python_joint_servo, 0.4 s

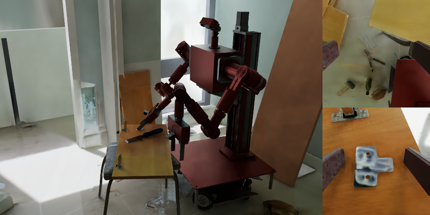R joints 138 -100 -149 -83 -9 113 79, 417 -161 42, 60 -34 -72, -49 -87 1, 75. L joints -122 -87 103 -111 -15 140 -22, 401 411 128, 3 0 -100, 2 -100 0, 94. Camera 942 1677 863, -32 -88 -34, -94 34 0
right.servo_j([2.412, -1.751, -2.593, -1.442, -0.157, 1.965, 1.371])
right.gripper.move(0.075)
left.servo_j([-2.131, -1.516, 1.802, -1.941, -0.255, 2.437, -0.389])
left.gripper.move(0.094)

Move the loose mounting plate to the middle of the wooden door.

right.servo_j([2.404, -1.753, -2.598, -1.443, -0.162, 1.959, 1.374])
right.gripper.move(0.028)
left.servo_j([-2.126, -1.518, 1.802, -1.947, -0.255, 2.439, -0.390])
